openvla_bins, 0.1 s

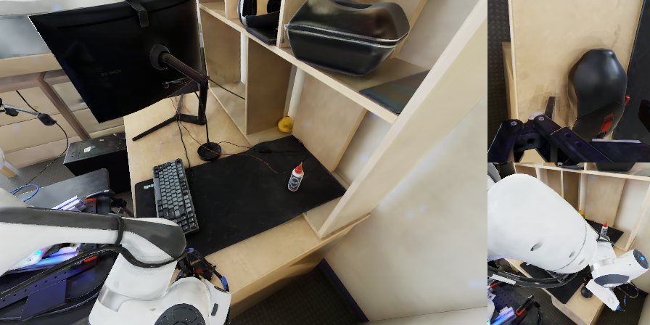R -150 343 569, -19 35 92, -42 -87 24, 88. Camera 672, 0 -68 -74

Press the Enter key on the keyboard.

129 121 119 128 128 128 254
